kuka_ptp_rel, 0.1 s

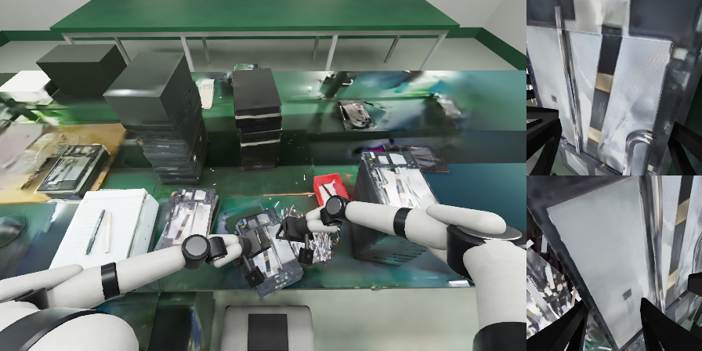R joints -56 35 -89 -79 -61 -35 -2, 358 -50 45, -4 57 -82, -6 82 57, 42. L joints -31 60 -72 -122 -57 -5 -37, 313 37 56, 19 -45 -87, -35 80 -49, 87. Camera 115 15 751, 58 0 -81, 0 -100 -1

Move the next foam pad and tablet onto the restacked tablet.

R: PTP_REL {A1 -0.86, A2 0.67, A3 -0.13, A4 -1.15, A5 0.95, A6 0.00, A7 -0.73}
R: GRIP(41.9)
L: PTP_REL {A1 -0.60, A2 0.68, A3 0.03, A4 -0.99, A5 0.65, A6 0.03, A7 -0.37}
L: GRIP(86.6)
